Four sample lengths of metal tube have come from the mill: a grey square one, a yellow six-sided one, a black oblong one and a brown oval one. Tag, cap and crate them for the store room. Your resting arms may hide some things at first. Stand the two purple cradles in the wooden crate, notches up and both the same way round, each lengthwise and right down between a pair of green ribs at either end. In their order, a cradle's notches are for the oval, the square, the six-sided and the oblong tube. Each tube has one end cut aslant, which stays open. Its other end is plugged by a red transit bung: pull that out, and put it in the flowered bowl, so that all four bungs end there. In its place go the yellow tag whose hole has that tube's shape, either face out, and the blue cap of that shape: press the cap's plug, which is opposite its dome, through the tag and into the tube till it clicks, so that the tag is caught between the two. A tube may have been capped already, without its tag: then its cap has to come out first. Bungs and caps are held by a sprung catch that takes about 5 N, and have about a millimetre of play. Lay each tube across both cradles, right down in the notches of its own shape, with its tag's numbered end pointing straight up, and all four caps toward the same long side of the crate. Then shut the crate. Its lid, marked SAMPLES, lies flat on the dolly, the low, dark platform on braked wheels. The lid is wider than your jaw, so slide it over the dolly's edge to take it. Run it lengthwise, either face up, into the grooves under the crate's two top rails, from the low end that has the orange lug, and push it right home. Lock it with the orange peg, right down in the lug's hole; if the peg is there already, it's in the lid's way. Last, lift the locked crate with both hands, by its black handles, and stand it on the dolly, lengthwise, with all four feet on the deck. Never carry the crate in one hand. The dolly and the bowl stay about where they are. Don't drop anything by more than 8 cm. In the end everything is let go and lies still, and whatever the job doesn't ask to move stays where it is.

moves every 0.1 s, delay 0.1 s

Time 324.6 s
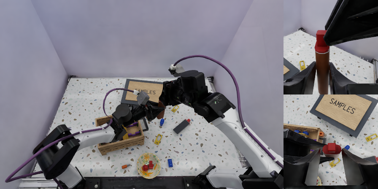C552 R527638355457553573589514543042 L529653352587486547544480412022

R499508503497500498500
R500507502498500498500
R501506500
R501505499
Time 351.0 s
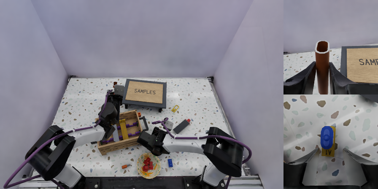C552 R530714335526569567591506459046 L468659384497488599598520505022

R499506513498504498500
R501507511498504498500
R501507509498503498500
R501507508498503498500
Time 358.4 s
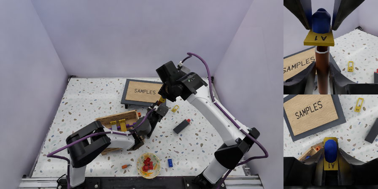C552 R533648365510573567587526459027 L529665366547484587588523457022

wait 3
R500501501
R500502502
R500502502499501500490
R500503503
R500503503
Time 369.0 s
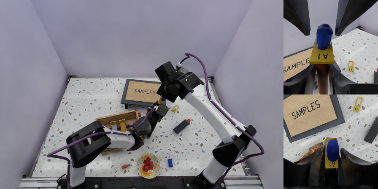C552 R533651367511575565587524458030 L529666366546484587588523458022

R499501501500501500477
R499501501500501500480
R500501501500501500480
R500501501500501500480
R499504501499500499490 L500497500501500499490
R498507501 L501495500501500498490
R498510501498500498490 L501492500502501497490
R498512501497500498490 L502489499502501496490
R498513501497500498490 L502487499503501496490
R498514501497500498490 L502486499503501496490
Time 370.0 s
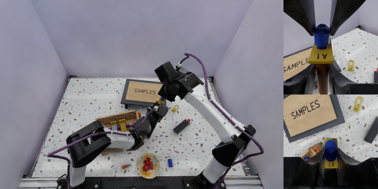C552 R532652367511575565587524458021 L529666365547485587587524457022

R498512501497500498490 L502484499503501495490
R498511501498500498490 L502484499503501495490
R498511501 L502484499503501495490
R498510501 L502483499504501495490
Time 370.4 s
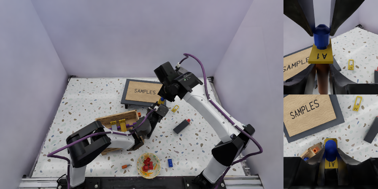C552 R532653367512575565588523458021 L529667366547486587587524457022

R498510501 L502483499504501494490
R498510501 L502483499504501494490
R498510500 L502483499504501494490
R499509500 L502483499504501494490
R499509500 L502483498504501494490
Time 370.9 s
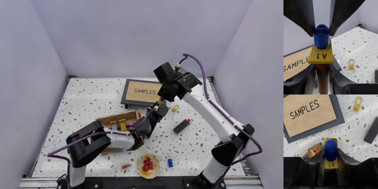C552 R532653367512575565588523458021 L529666366547485587587524457022

R500507500 L502485498503501495490
R500507500 L503486498503501495490
R502499500499501501490 L502493499501501498490
R504492499501501502490 L501500500500500500490
R505488499502501503490 L500504500499500501490
R505484499503501503490 L500508501498499502490
R504485499503501503490 L500506500
R503487499502501503490 L500505500499500501490
R503487499502501503517 L500505500
R504487499502501503517 L500505500
R504488499502500503516 L500506500
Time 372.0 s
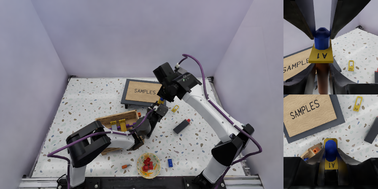C552 R532653367512575565588523457028 L529664366546482587588522457022

R503487498502500503500 L500517502496499506490
R502487498503500503500 L500525503494498510490
R502487497502500503500 L500527504493498510490
R502488497502500503500 L500526504493498510490
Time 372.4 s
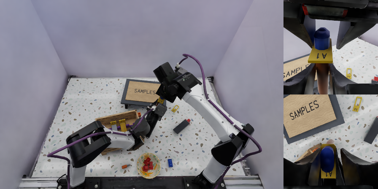C552 R532653368512575565587523457037 L529661365546477586588519457022

R503488497502500502500 L499525504494498510490
R503488496501499501500 L499523503495498509490
R503485497 L498519504496498507490
R504482498 L497515505496498505490
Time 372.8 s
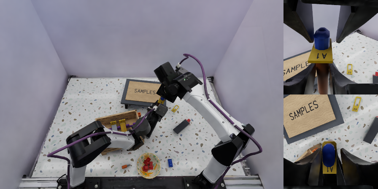C552 R533653367513575565587523457037 L529664365547482586588522457022

R512486499500500500500 L496520509491500506490
R519493499498500498500 L494526514486501507490
R530504503499503499522 L484534521475501509490
R536509507501504501522 L474536525466500509490
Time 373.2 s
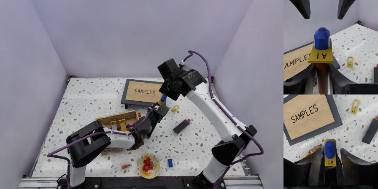C552 R537650368514575564586524454040 L529670367548492588586524455022

R547520506504508503516 L456525523459496506490
R552525507508511504500 L445517518456493502490
R544537503508513505500 L434507508457489498490
R532544502508513506500 L427501500459486496490
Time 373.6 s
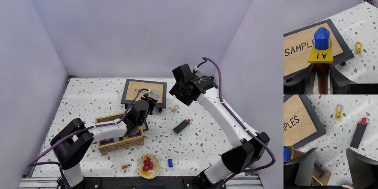C552 R554659368522576561579522443059 L516672376542522588588512455022

R512554502508513507500 L423505486460483495490
R498561501508515508500 L422507475461481495490
R488569493506513505500 L423520458460479496490
R483572485504511502500 L424530446459478497490
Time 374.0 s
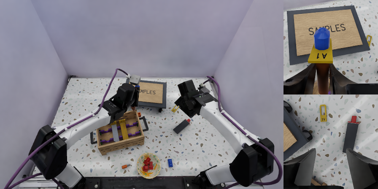C552 R562680363527578557570524433059 L494667376529547583595493471022

R485566477501506499500 L426541432458477499490
R491559473498504497500 L428546423457476501490
R498544477497502495500 L434543422460477502490
R501535480496500494500 L437543423462477503490
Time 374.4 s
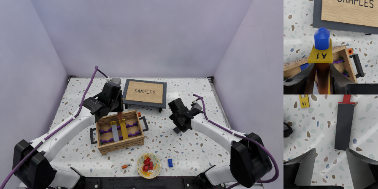C552 R558701353530580552568520429059 L474671361515571568598483495022

R502520489499500495500 L447537434469480503490
R503511495500500496500 L456530444475483502490
R503506499501501497500 L469523460483488502490
R503505500501501497500 L477519472488492502490
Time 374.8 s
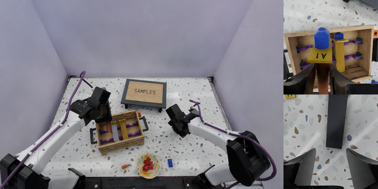C552 R557706349531581549568517429059 L460676346505585553597484516022

R503505499501501497500 L485518481490495502490
R503505498500500496500 L488518485491496502490
R503505498500500497500 L490518487491497502490
R502504498 L491518488492497502490
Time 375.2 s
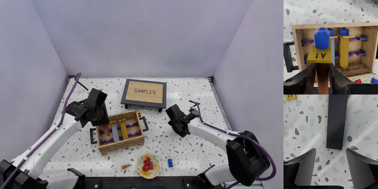C552 R558707349532580550568517429059 L458676343504586550597484520022

R502502499 L491518488492497502490
L491517488492497503490
L492515490493498502490
L495509493496499502490
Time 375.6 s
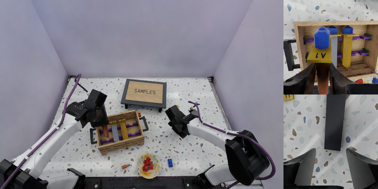C552 R558708349534580550568516429059 L456679341503588547596485522022

L498506497
L500503499
hold
hold
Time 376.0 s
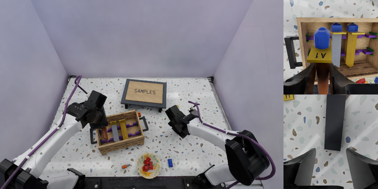C552 R558708349534580550568516429059 L455680339501590545596487524022

hold
R501503502498501499500 L500502502
R504507503497502499500 L500505503500499500490
R508513506495504497500 L501511504
R511515511494506497500 L502517506499498500490
R512516515494507497500 L503524506498499501490
R512514517495507497500 L503529507497499502490
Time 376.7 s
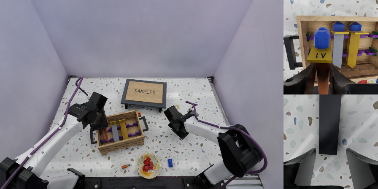C552 R560714349538582543567507426059 L455684339500591542596488524022

R509509514497506498500 L502530505496500503490
R506505512499504499500 L501528505495500503490
R504499510500503500500 L501524506495500503490
R503498507 L501520506496500503490
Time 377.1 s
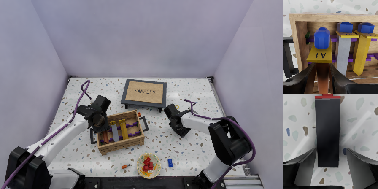C552 R563718352543582537564501423059 L455693338497594535596493526022

R503498506 L502517505496500503490
R502498505 L501515504497500502490
R502498504 L500514504497500502490
R502498504 L500513504
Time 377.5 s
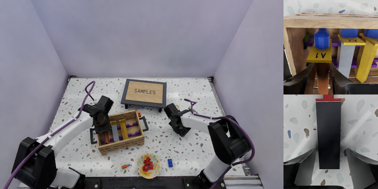C552 R563718352543582537563501423059 L455699339495595530597497526022

R501499503 L501513503498500502490
R500499502 L501513502
L500509502
L499509502499500501490
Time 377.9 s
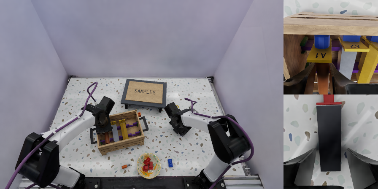C552 R564718353544582536562501422059 L455702339494596528597499526022

L499509502499500501490
L500509502
L500509500498500502490
L500508501
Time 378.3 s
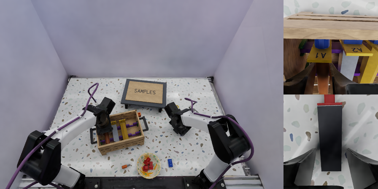C552 R564718354544582536562502422059 L455704339493596526597500526022

L499507501
L499506501499500501490
L499505501
L499504501
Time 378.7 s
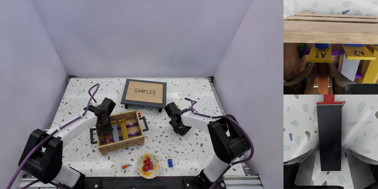C552 R564718353543583536562501422059 L455706339493596525597500526022

L499503501
L500502501
L500503500
L500502500
L500502501
L499502501
L500502501
R500499500501500500460 L500502500
R500499500501500500460 L500502500
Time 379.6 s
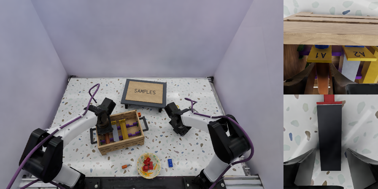C552 R564718353543583536562501422054 L455706339492596525597501526022

R500499500501500500460 L500502500
R500499500501500500463 L500502500
R500499500501500500463 L500502500
R500499500501500500463 L500502500
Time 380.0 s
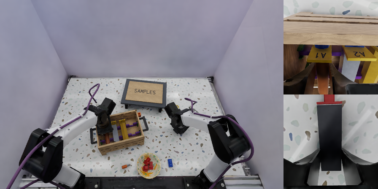C552 R564718353543583536562501422038 L455706339492596525597501526022

L500502501500500501514
L500502501500500501510
L499502501500500501510
hold
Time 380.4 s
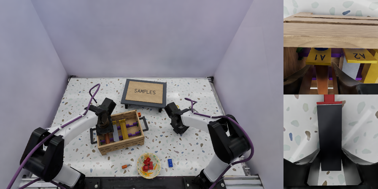C552 R564718353543583536562501422038 L455707339492597525597501526032

L498498500
L499498499
R502498498499500499490 L498495498499500501500
R502495496 L498491496
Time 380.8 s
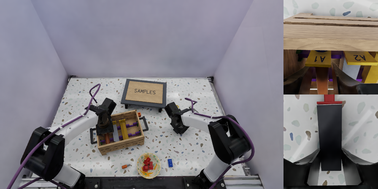C552 R564718353543583536562502422038 L455707340492597525596502526032

R501487496498500499490 L497481493497500501500
R500480495497499499490 L495471489496500502500
R493467503500497503490 L508454496499502495500
R484455513505495506490 L520442503502503488500
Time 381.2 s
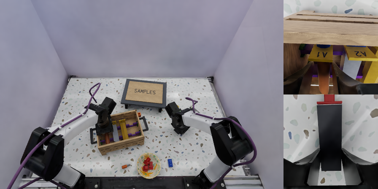C552 R564715352543583536562501422038 L455704339491597522596503526032

R473440522511492511490 L544433505504507475513
R466431526514489514490 L563430501503510464513
R457427524516483517490 L587423510509516451509
R449426521517478518490 L606414522516521441500
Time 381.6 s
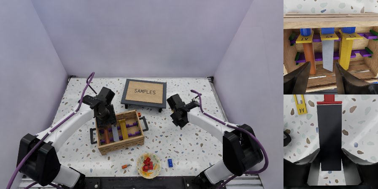C552 R558698359532581548564519426038 L465687343511595529596483522044

R438432513517469519490 L608410530522520440500
R427435510518463520490 L603407534525517442500
R415444501518454520490 L582424524520514454500
R406447494520448519490 L565440514514513465500
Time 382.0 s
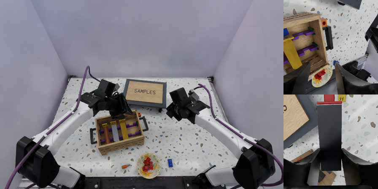C552 R543680361504576565574541447038 L490670352556573539578438504044

R412456485519449517490 L544463504508511478500
R422466476517453514490 L531481499503509486500
R441478473513462510490 L521487497502507491500
R453484474511470507490 L516488496502506493500
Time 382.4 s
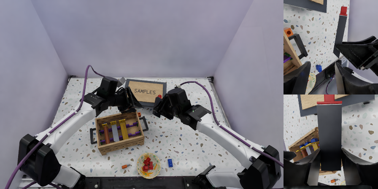C552 R522670355465565567581557487038 L501662355570559540566425495044

R465487482509478506490 L513489496502506494500
R474488488508485505490 L512490495501506495500
R482488495506490504490 L511491495501506495500
R485489498506492504490 L511491495501505495500
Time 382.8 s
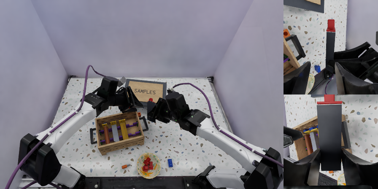C552 R515670349452562562581559503038 L502662355572557540564424494044

R487489500505493504490 L510491496501505495500
R487489501505494504490 L507492498501503497500
R487489501505494504490 L504494500
R487489502505494504490 L502496501
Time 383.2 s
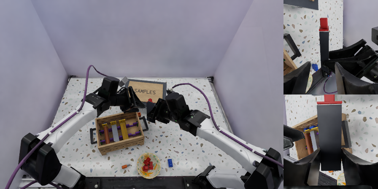C552 R515670348451562562580559504038 L504660354575555537561421492044

R489490502505495503490 L501496502
R491492501504496503490 L500495502
R495495501502498501490 L499496501
R498498501 L499498501
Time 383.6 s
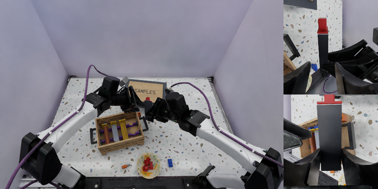C552 R512667349446558562578561511038 L505660354576554537561421491044

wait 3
L502502501
L505504502499501500500
L510509504498502501500
L514513506498502501500
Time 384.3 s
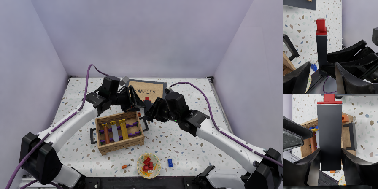C552 R511667349446557562578562512038 L505659354576554537561421491044

L514513505498502501500
L512510504498502501500
L510505505
L510503505500502500500
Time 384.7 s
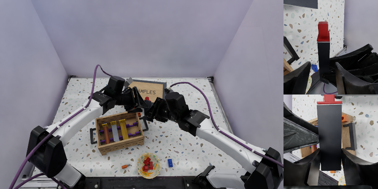C552 R511667349446557562578561511038 L509663355576556533562422492044

L509506504
L508506503
L508506503499502500500
L508505503
